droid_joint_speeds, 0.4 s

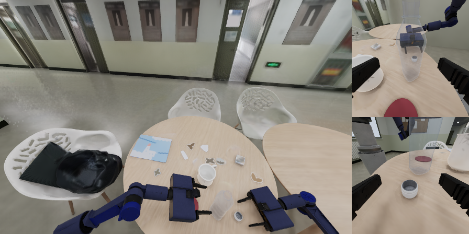R joints -96 54 97 -91 113 100 -105, 292 -316 50, -13 97 -21, 99 14 1, 82. L joints 51 86 -25 -101 -54 42 26, 310 -122 159, 0 -94 -33, -100 0 0, 82. Base. Camera 127 -1 725, 79 0 -61, 0 -100 0

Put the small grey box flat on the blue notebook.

[0.00, 0.00, 0.00, 0.00, 0.00, 0.00, 0.00, 0.00, -0.05, -0.68, -0.43, -0.32, -0.01, 0.13, 0.01, 0.00, 0.000, 0.000, -0.002]
